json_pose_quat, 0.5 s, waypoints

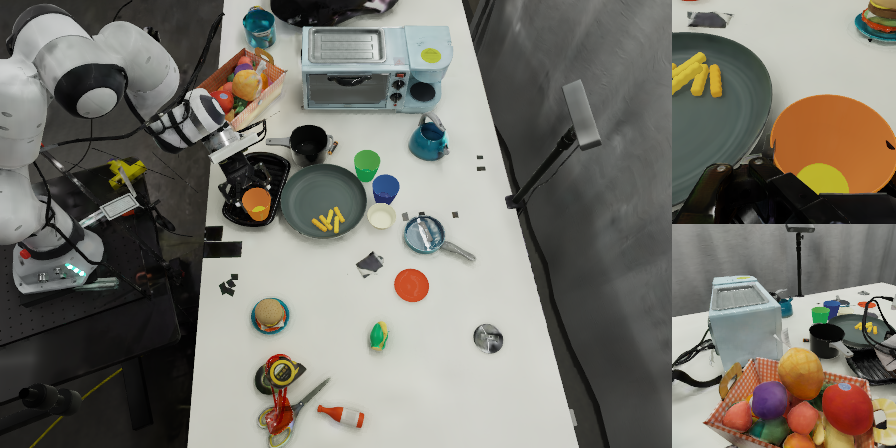R 488 -28 63, 20 -84 -51, -97 -24 1, 75. Camera 447 -711 1207, 17 42 -89, 93 -36 1
{"arm": {"position": [0.488, -0.028, 0.063], "rotation": [0.307, 0.686, -0.534, 0.387], "gripper": 0.075}}

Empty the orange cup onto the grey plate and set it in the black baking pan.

{"arm": {"position": [0.488, -0.027, 0.064], "rotation": [0.306, 0.685, -0.533, 0.392], "gripper": 0.036}}
